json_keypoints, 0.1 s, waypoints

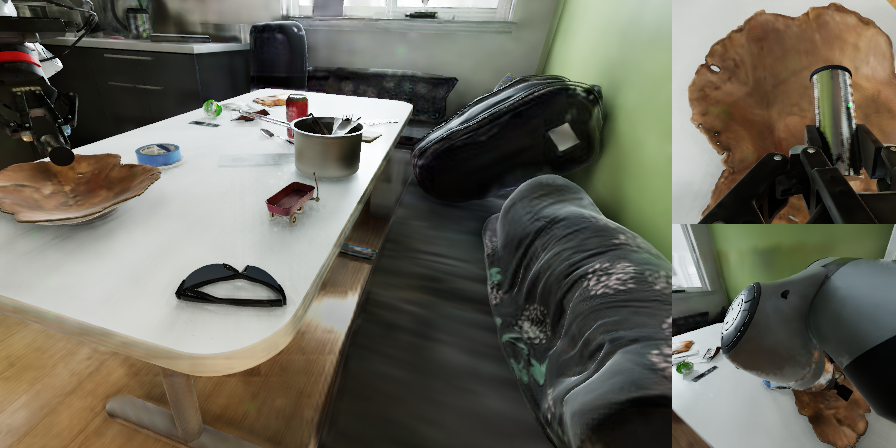R 412 244 106, -3 -68 -73, -100 5 -1, 32. Camera 280 -503 309, 67 55 -50, 65 -76 4
{"arm": {"points": [415.8, 325.6, 193.9, 438.0, 242.9, 106.0, 386.3, 245.7, 105.6]}}

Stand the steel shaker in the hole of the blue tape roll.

{"arm": {"points": [413.5, 322.6, 203.0, 418.8, 240.9, 114.7, 398.8, 242.0, 114.7]}}
